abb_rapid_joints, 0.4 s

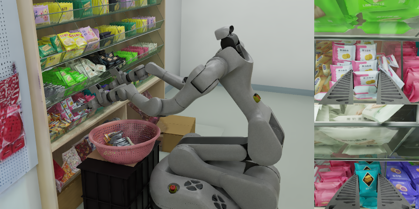R joints -16 -17 -13 -87 33 -54 -19, 825 -239 140, 88 -1 -47, -1 -100 0, 52. L joints 9 -5 33 -62 -33 31 36, 833 0 104, 91 -1 -42, -1 -100 0, 69. Base. Camera -347 1677 858, 35 -87 -34, -93 -37 0
T_ROB_R: MoveAbsJ [-15.9,-16.9,-12.5,-87.0,33.3,-53.7,-19.3], vmax, fine, tool0;
T_ROB_R: g_MoveTo 51.6;
T_ROB_L: MoveAbsJ [8.6,-4.6,33.0,-62.2,-33.1,30.5,36.5], vmax, fine, tool0;
T_ROB_L: g_MoveTo 69.2;
Set_base [0.0,0.0,0.0];

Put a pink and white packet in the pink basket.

T_ROB_R: MoveAbsJ [-18.1,-17.0,-10.9,-92.6,34.6,-57.1,-21.2], vmax, fine, tool0;
T_ROB_R: g_MoveTo 49.5;
T_ROB_L: MoveAbsJ [8.7,-4.1,32.2,-67.2,-34.1,34.8,38.6], vmax, fine, tool0;
T_ROB_L: g_MoveTo 67.3;
Set_base [-0.1,0.0,0.0];
